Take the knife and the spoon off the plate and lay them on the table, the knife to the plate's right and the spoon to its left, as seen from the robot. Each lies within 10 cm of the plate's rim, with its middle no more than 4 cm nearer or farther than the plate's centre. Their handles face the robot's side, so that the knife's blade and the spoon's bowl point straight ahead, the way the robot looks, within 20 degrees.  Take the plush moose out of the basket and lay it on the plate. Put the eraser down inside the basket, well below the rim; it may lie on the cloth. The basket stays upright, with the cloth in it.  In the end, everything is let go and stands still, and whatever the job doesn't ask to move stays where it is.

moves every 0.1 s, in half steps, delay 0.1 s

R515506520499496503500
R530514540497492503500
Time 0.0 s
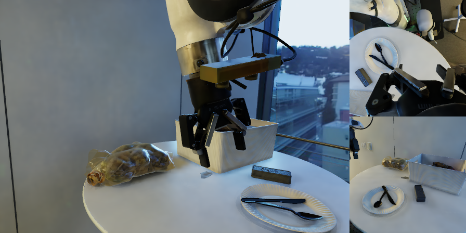C509 R527538350526597498415522451088e614465294

R559526579497482508500
R581536611496476512500
R600544630497472514500
R608546635498470516500
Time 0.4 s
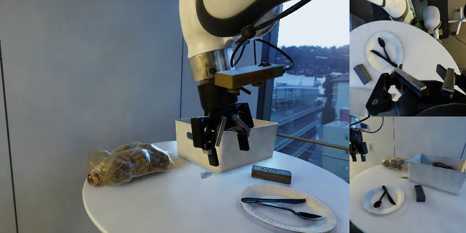C509 R536542364523597496419517443088e615465295

R610546634498468516500
R609546632500468515500
R608546633501466517495
R606546634500466515495
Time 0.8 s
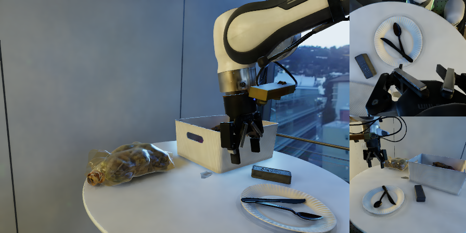C509 R552550384516599497428510432087e618465296

R606546634502466514493
R603546637501468513500
R602548640501468513495
R603548641500466511500
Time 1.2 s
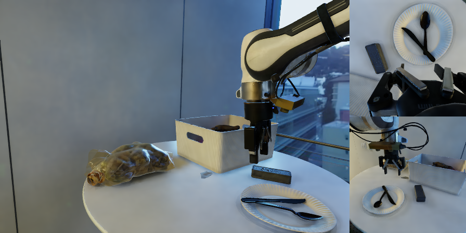C509 R567556403508600499439504421080e618464301

R600546640500468511495
R596542642501468508500
R584540628502474506500
R574540614502476504500
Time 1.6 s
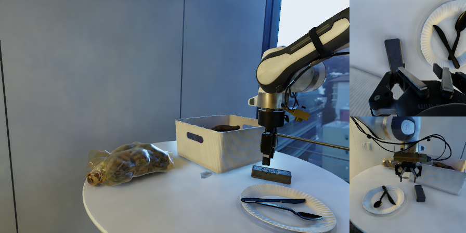C509 R582564421501600499451500413074e615461311

R549540586501482502500
R528540562501488502500
R508526540501494502500
R498512527
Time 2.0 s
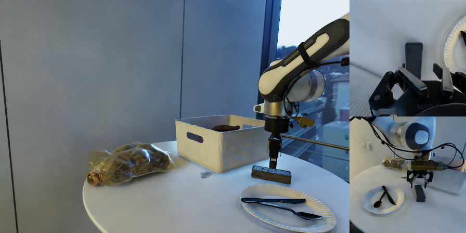C509 R589571430501600499457499410074e611460320

R495498519
R494492518
R496490517
R497492514
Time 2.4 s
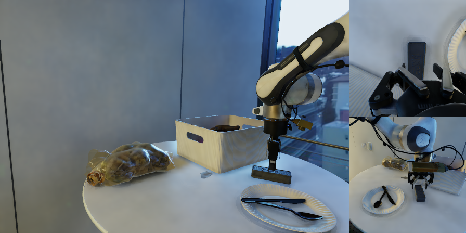C509 R588571431500600499457499410074e609459322

R499498509
R500502504
hold
hold
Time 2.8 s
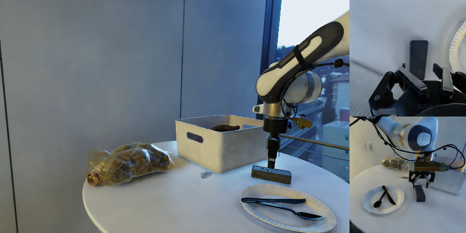C509 R588571432500600500458500409074e609459323

hold
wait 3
R499512498
R501524497
R500534496
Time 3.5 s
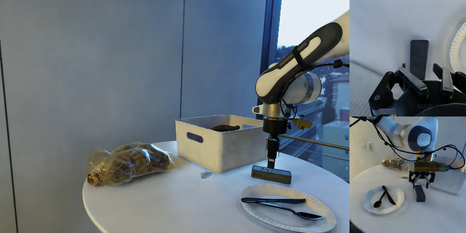C509 R588571433500600500458500409074e609459324

R500536494
R498534490
R497530488500502500500
R497528488
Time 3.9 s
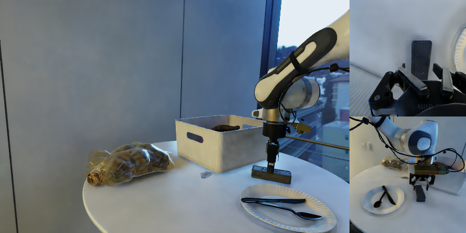C509 R589575433500600500457500410074e607459326

R497528488
R497526488
R497524488
R497518488
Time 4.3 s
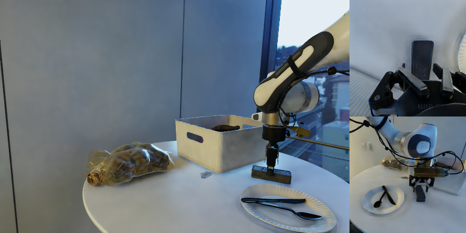C509 R589578433501600500457500410074e607459327

R497514488
R497510488
R497508488
R497508488
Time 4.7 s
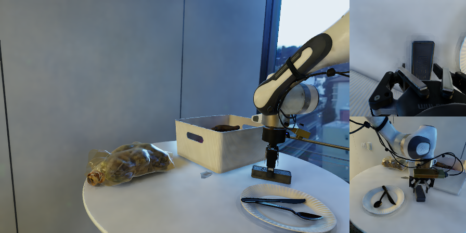C509 R589579433501600500457500410074e606459328

R497508488
R497506488
R497502493
R498498494
R498496496
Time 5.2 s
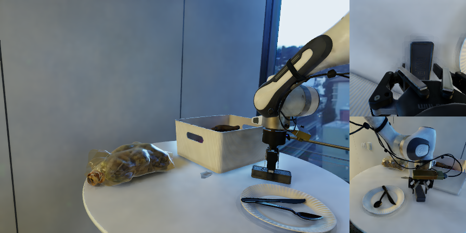C509 R589581432500600499457500410074e606459328

R498494496
R499496498
R499496498
hold
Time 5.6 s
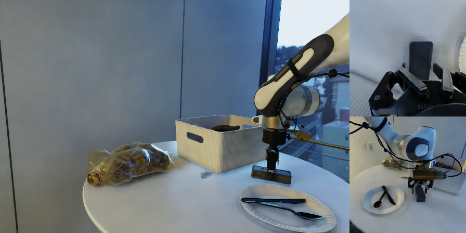C509 R588580432500600500457500410074e607459327

hold
hold
hold
hold
R502500499499500498460
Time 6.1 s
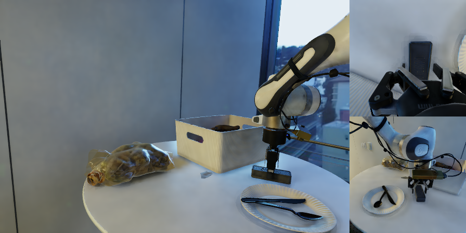C509 R588580431500600500457500410074e607459327

R502500499499500498460
R502500499499500498460
R502500499499500498460
R502500499499500498460
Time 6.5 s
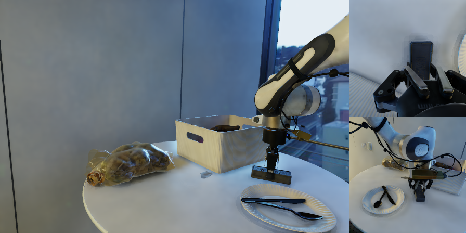C509 R588580431499600500456500410047e607459327

R502502499499500498460
R502502499499500498460
R502502499499500498460
hold
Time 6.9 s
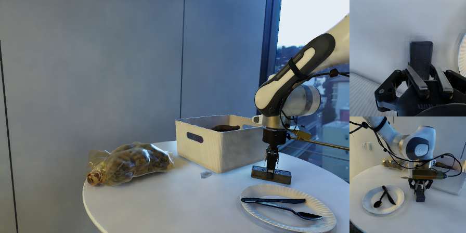C509 R588580431500600500456500410047e607459326

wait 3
R502474499
R502448499
R503396501
R502350506
R503316507
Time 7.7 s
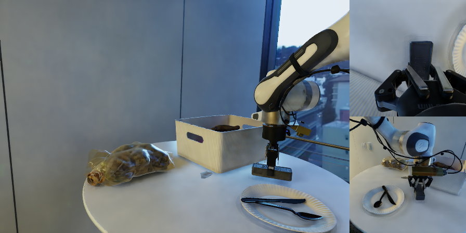C509 R588572431501600498456499410047e609460323

R504302505
R504302509503496503490
R502308516503492501490
R491328551501470497490
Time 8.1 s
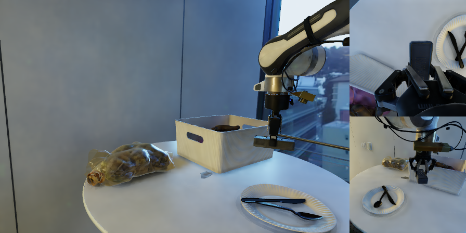C509 R588544431500600500457500410047e613460317

R479348585501450493490
R463394630498424490490
R451436663496408486490
R445484684490398482490
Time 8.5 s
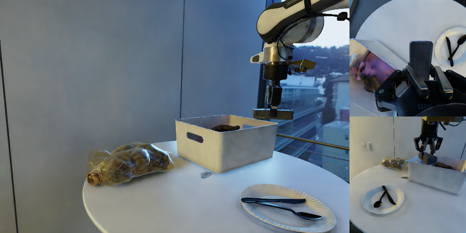C509 R586524443504600504485505401047e608460324

R443514691490392480490
R450550675487390479490
R453574658487388479490
R465602623489402483490
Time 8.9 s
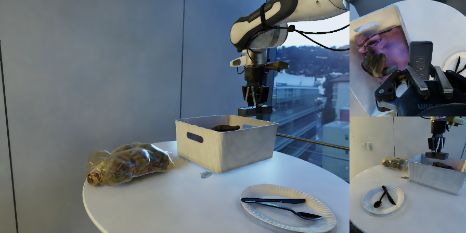C509 R579530465513599503538497408047e592462343

R474618598493416488490
R486616569496440495490
R488606548498458501490
R491584530500474504490
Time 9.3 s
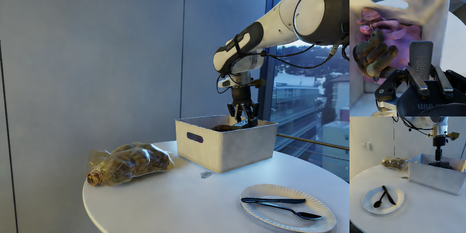C509 R577548476521598503566488425047e583467355

R488566518501482508490
R488544512502488510490
R485532511503490512490
R485518511503492512490
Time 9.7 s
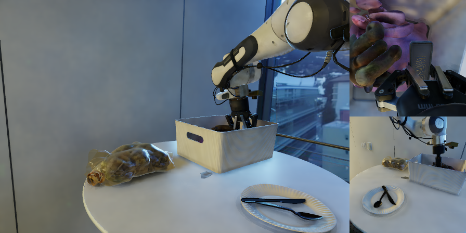C509 R578557476522598503569487429047e581469357

R486510512502494510490
R488504512502494510514
R486504512502494510511
R486504512502494510511
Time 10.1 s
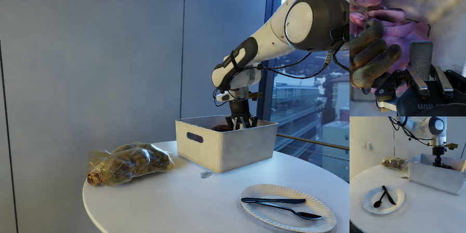C509 R578558476522598503569487429052e581469358

R486504512502494510506
R491502510503496507500
R494502507
R497502503
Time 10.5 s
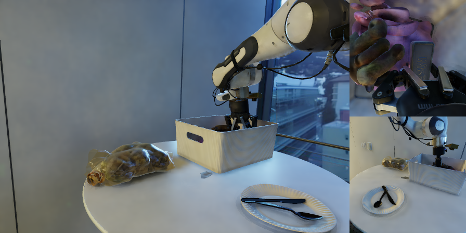C509 R576558478518598505571491430058e581469358

R496502500
hold
hold
hold
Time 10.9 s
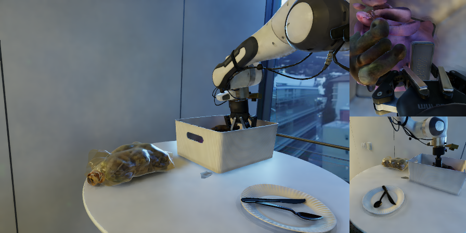C509 R576558478517598505571491431058e582468358

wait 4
R502474499
R502450499
R502402495
R502362488
R505338461498506501500
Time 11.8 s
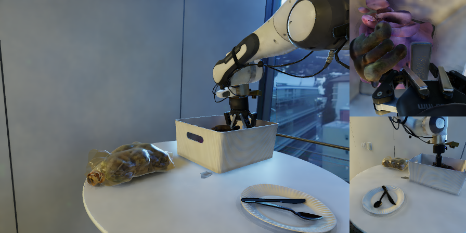C509 R575550478516599506571493430058e583467355

R507334434498512501500
R511370391498520501500
R510408359498528501500
R510460331498534501493
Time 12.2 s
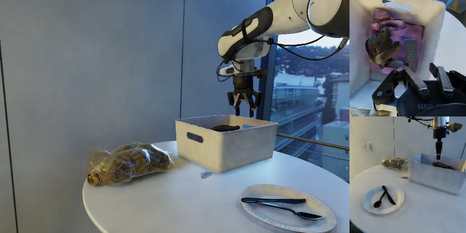C509 R576529469513599506566496425058e590463346

R509500314497536503493
R510536307498538505490
R513556308499538507500
R514574316500538506491
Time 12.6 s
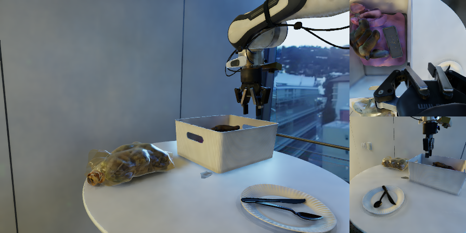C509 R575530445510599501552496415047e602460329

R515586329503536507495
R515598340505536507491
R518602347507536506495
R518604352506538504491
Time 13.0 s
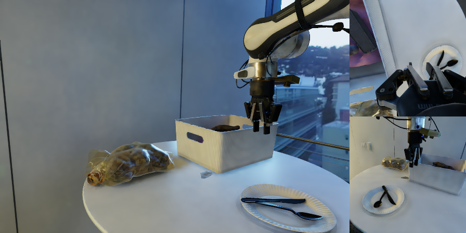C509 R575543421506600498536496407037e614461311

R519604353506538504495
R516598363506536504494
R518592373506534504500
R515580392506530504500
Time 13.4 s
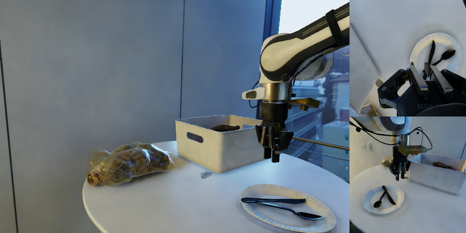C509 R576559401503600496520496402030e622467296

R514570410506526504500
R512556436506520504500
R510546457505516502500
R509526479505510502500
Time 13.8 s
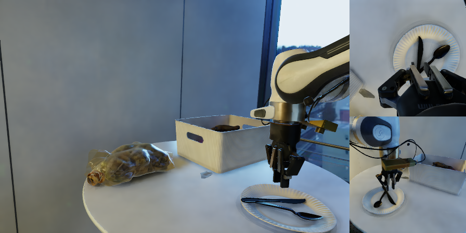C509 R577569389500600497510497401030e626472286

R508512492504508500500
R509500501504506498500
R510496502504504498500
R509496505
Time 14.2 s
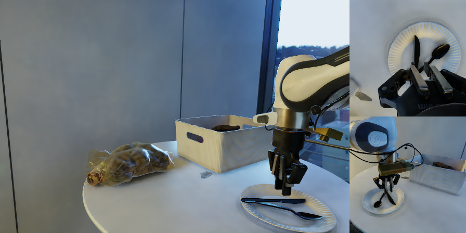C509 R576571387499600497509498400030e627474284

R510496502
R510498502
R508498503
R507500501
